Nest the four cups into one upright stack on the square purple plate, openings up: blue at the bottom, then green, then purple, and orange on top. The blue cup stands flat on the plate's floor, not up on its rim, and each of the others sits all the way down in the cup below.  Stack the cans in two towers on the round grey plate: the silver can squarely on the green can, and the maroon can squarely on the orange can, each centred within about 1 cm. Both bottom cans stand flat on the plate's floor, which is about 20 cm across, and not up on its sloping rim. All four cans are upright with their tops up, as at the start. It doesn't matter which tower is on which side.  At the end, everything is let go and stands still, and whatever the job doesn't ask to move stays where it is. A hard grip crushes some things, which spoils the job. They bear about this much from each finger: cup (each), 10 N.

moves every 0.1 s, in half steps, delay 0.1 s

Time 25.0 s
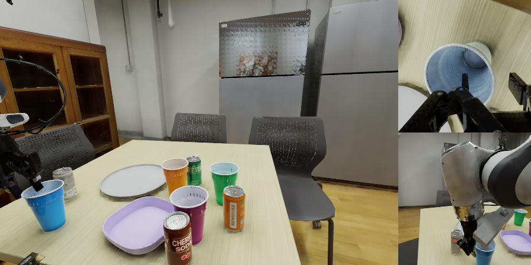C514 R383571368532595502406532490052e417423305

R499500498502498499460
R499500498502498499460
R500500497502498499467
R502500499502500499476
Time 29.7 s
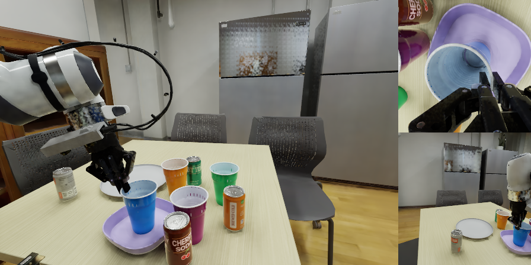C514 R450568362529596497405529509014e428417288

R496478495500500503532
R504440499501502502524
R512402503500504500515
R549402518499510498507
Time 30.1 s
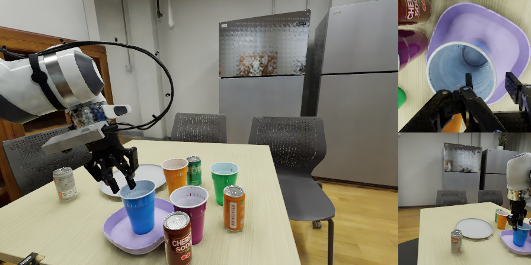C514 R450566363527596497404527510047e428417288

R574414531498516494500
R609454547498524497500
R636490559494532499500
R656510569494536502500
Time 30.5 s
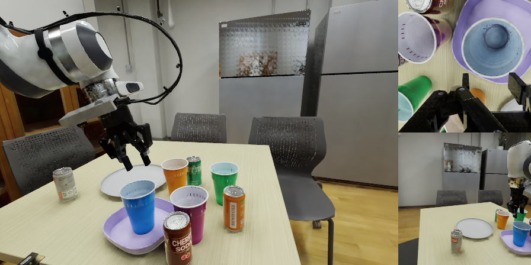C514 R462553369530595497407530519051e426416283

R664522579491538502500
R666524585493540500500
R664522589492540499500
R653520587492538499500
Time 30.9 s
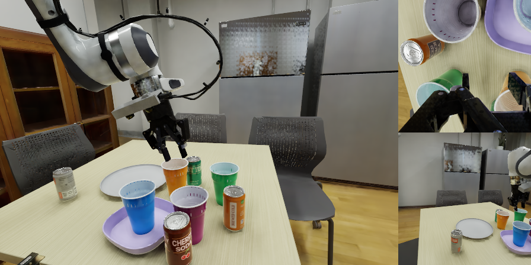C514 R486553378529595490412530537051e437420294

R639516582492536499500
R604514566494528499500
R573512552496522501500
R534510532494514502500
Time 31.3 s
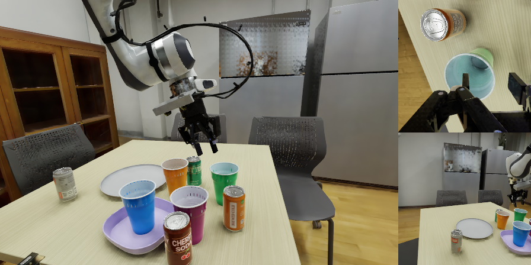C514 R509555389528595484421532551051e449429306

R509504518495508504500
R496500511495504504500
R491498505
R488498501
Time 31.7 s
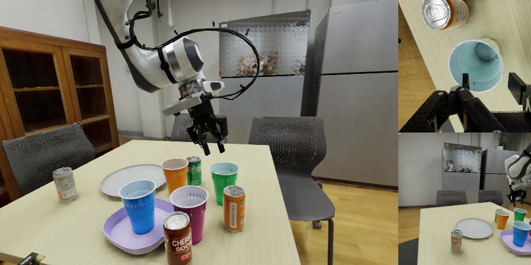C514 R512556392528594483422533553051e451432309

R486498501
R487498503
R490500503
hold
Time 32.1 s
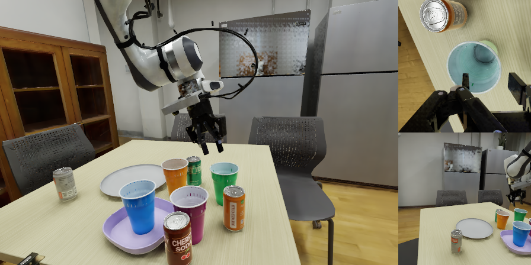C514 R510556392527595482422533554051e451432310

hold
R503500498
R503500498
hold
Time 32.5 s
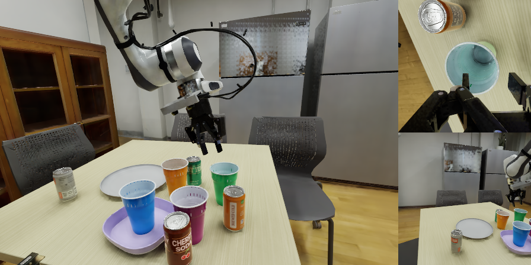C514 R510556392527595481422533554051e451432310

hold
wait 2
R503512508
R505524516
R507550520
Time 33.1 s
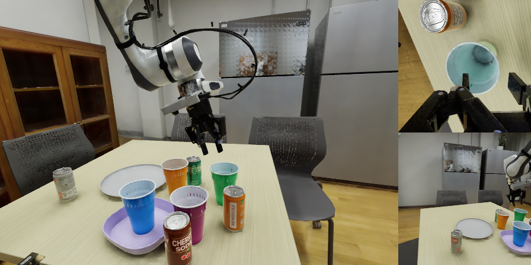C514 R510556392526595481422533553051e451432311

R509570521
R509578518
R511576517
R510558510504502495500
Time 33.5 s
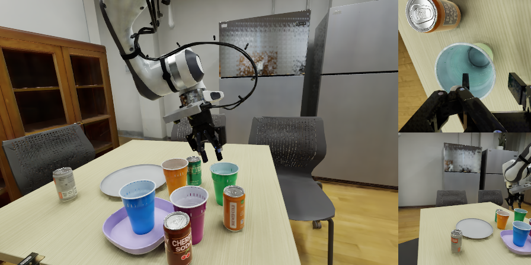C514 R510564393525595480421532552051e453436314

R506540505505502494500
R506520505505500494500
R506506505504500492500
R507500502504500492460
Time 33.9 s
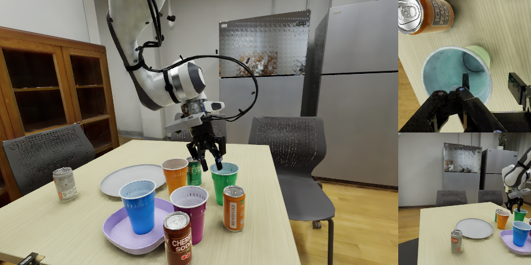C514 R509571393524595480421531553051e455439317

R507498502504500492460
R507498502505500494460
R507498502505500494468
R504498499504500495477
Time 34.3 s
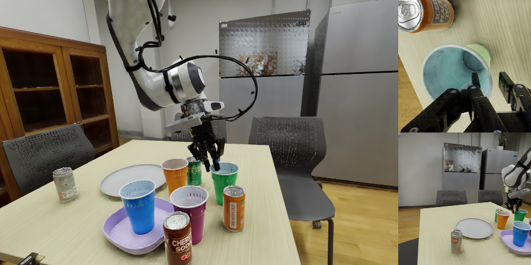C514 R510571394525595480421532553024e455439317

R501500494502500496486
R498500494502500499495
R498498494
R495488491
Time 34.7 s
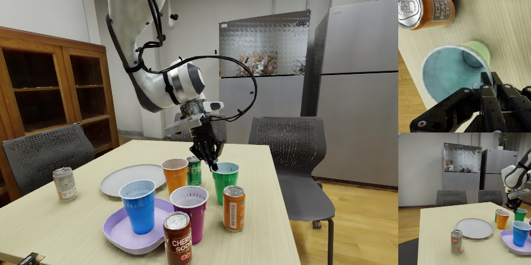C514 R511571394527595482422533553006e455439317

R493480488
R493452488
R494428489
R486394488
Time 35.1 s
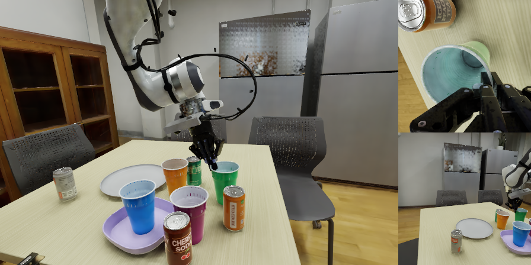C514 R510569394528594482422533553006e454437316

R475370484
R445354471496500505500
R420346461496500508500
R389354444497498510500
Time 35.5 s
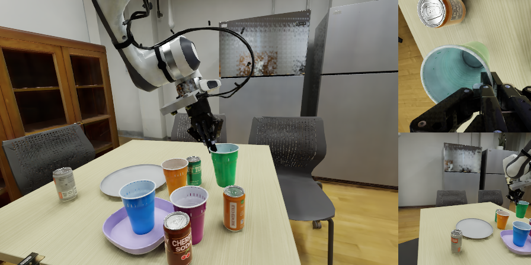C514 R508549393529594483423534555006e447429307

R366364431497498510500
R352390422497498510500
R344412415497498510500
R344444415497498510500
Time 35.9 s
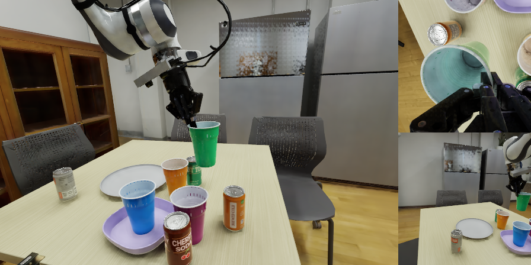C514 R492533387528595484423532554006e437421295

R346466414498500507500
R350484416498500507500
R351494418498502507500
R368510427498502507500
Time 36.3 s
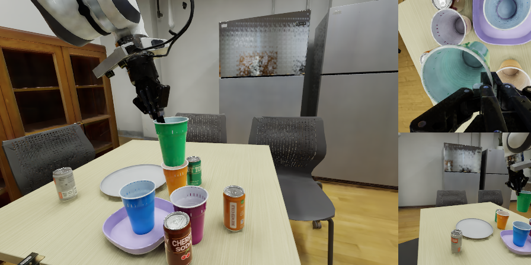C514 R468529376526595484421531553006e425416281

R384522435499502506500
R414524450499502506500
R438524465502502506500
R461514482502502506500
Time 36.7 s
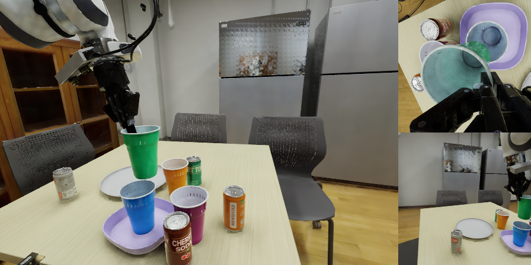C514 R455533368526595483421531553006e420415274

R475506491502502506500
R482498499502502506500
R482494503502502506500
R484492505502502506500
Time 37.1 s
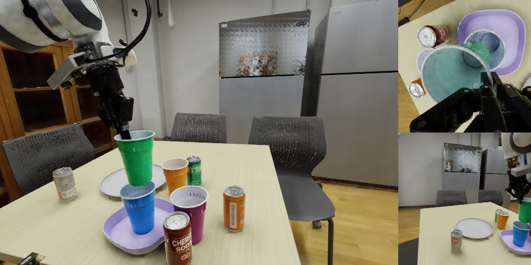C514 R454534366526595483421531553006e419415272

R484492505502502506500
R488494504
R492494503
R497496502
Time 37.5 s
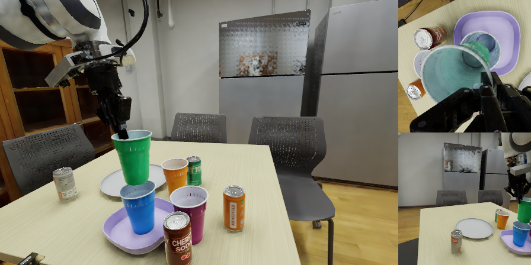C514 R452534366524596484421529555006e419415272

hold
hold
R504500499
R504500499
